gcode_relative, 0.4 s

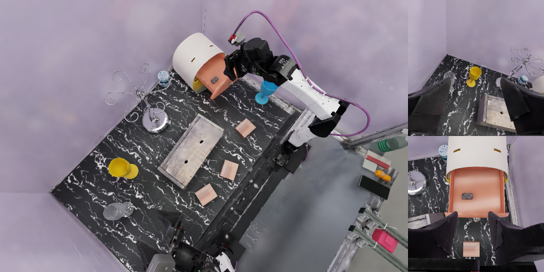R 429 -314 325, 81 -13 -57, -16 -99 -1, 57. L 265 311 479, 98 22 2, 21 -94 26, 91. Camera 207 161 1056, 16 -23 -96, -79 -62 1

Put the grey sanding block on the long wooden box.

T1 G91 G1 X36.1 Y5.9 Z-16.7 A0.8 B5.7 C-0.1 S56.9
